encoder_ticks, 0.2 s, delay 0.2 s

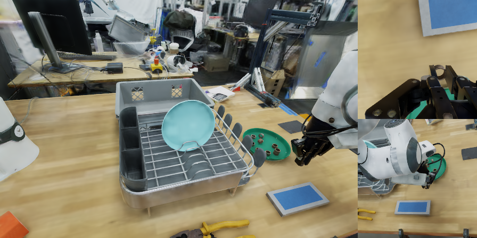R joints 2 14 4 -152 -5 166 15, 405 48 65, -3 -1 -100, 10 99 -1, 19. Camera 125 539 480, 79 -20 -58, -21 -98 5
2069,2212,2092,317,1995,3934,2216,19

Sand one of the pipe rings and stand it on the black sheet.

2101,2164,2083,179,1963,4040,2233,0
